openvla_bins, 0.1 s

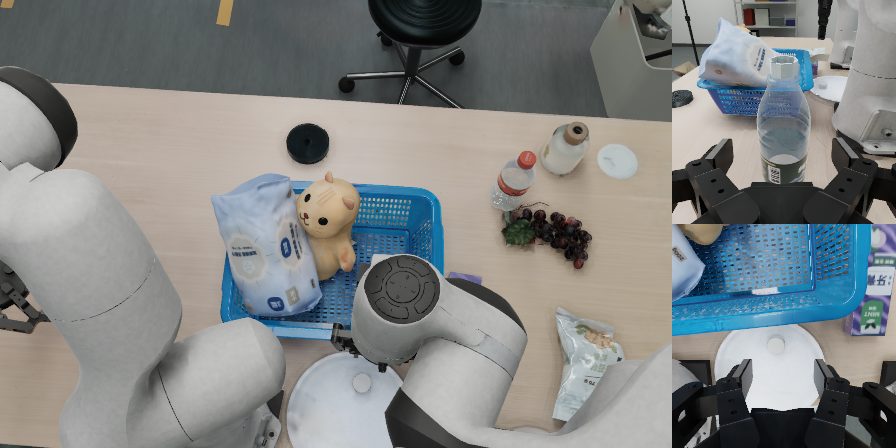R 61 185 871, 0 38 92, 99 16 -6, 53. L -410 94 929, 94 10 33, 3 93 -38, 85. Camera 1055, 0 -38 -92

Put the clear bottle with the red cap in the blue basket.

130 122 121 128 128 128 169 127 127 126 128 128 128 255
